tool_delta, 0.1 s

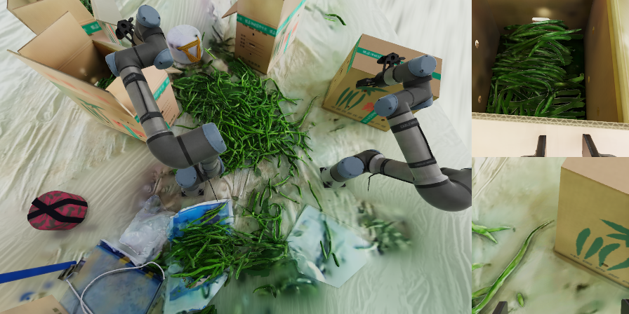R 702 778 724, -2 87 49, 100 -1 5, 88. L -459 699 771, -53 82 21, 36 0 93, 33. Camera 1208, 2 93 37, 100 -3 0

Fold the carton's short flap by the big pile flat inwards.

L507501518500496500499
